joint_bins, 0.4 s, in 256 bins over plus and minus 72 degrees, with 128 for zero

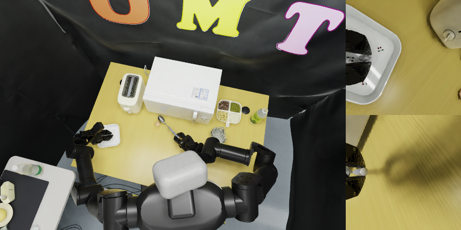R joints -32 -43 74 -112 114 -32 39, 376 -28 57, 53 37 -77, -58 82 -1, 13. L joints -13 35 2 -61 -21 2 -71, 437 404 23, 25 -46 -85, -88 -47 0, 12. Camera 72 7 1415, 31 -2 -95, -10 -99 -2

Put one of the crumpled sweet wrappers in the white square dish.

138 115 132 128 144 150 116 0 130 129 130 123 128 131 126 74
